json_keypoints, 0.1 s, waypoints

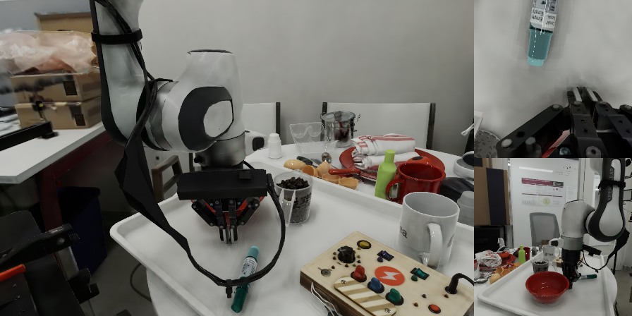R 467 56 18, 1 0 -100, -72 69 -1, 4. Camera 156 -364 403, 58 71 -39, 76 -65 -6
{"arm": {"points": [465.8, 55.4, 138.1, 475.9, 47.3, 18.2, 458.7, 63.8, 18.0]}}

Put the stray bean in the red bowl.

{"arm": {"points": [468.3, 54.2, 139.1, 476.2, 47.6, 19.1, 461.8, 61.7, 19.0]}}
